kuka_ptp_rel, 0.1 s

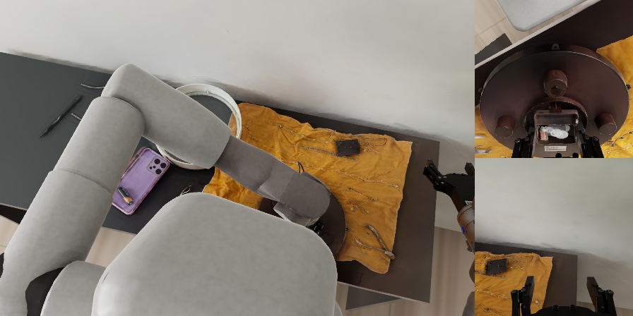R joints -23 29 24 -124 23 49 18, 426 -353 179, 81 14 -57, 16 -99 0, 70. L joints -82 -2 116 -93 26 -10 -62, 284 -100 40, 16 -7 -98, 41 91 0, 52. Camera 19 -18 1023, 35 9 -93, 25 -97 0

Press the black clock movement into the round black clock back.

L: PTP_REL {A1 0.21, A2 -0.06, A3 0.12, A4 0.18, A5 0.23, A6 0.04, A7 0.14}
L: GRIP(12.1)
